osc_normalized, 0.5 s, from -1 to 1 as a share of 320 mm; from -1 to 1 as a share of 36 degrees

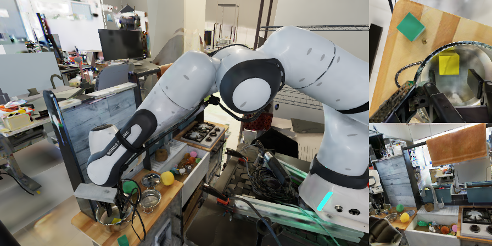R 609 349 61, -9 11 -99, 93 37 -4, 44. Camera 143 604 669, 49 -75 -44, -84 -54 0

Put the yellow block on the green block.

[-0.017, -0.020, -0.042, -0.043, 0.005, 0.026, -0.03]
